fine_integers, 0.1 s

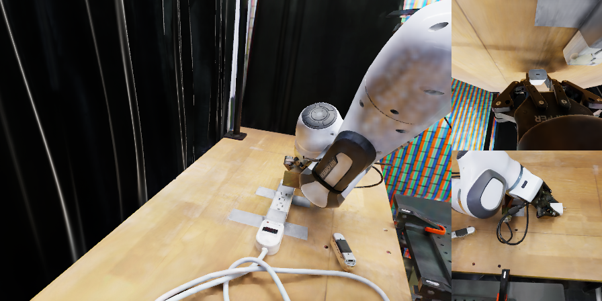R 438 -246 17, 1 -67 -74, 100 3 0, 43. Camera 430 578 426, 29 -87 -40, -94 -33 4
43750,-24583,1691,17639,18155,-6861,4265

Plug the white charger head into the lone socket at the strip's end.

43712,-24280,3351,17926,18442,-6532,233
